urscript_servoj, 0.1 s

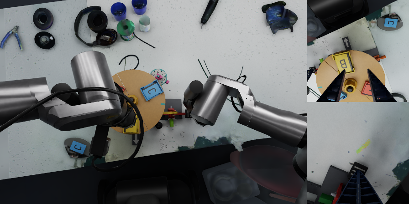R joints -50 -58 67 -99 -62 70 31, 318 -211 40, 0 1 -100, -90 -43 0, 0. L joints -107 42 -96 -101 -72 -69 33, 309 45 210, -14 4 -99, 33 94 -1, 47. Camera 241 -57 859, 17 -2 -99, -11 -99 0
servoj([-0.8687, -1.0144, 1.1756, -1.7359, -1.0873, 1.2185, 0.5375]) # right
rq_move(255) # right
servoj([-1.8601, 0.7259, -1.6826, -1.7637, -1.2628, -1.1973, 0.5715]) # left
rq_move(136) # left

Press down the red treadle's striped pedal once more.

servoj([-0.8819, -1.0413, 1.1622, -1.7737, -1.1070, 1.2390, 0.5443]) # right
servoj([-1.8648, 0.7137, -1.6796, -1.7530, -1.2547, -1.1969, 0.5360]) # left
rq_move(138) # left
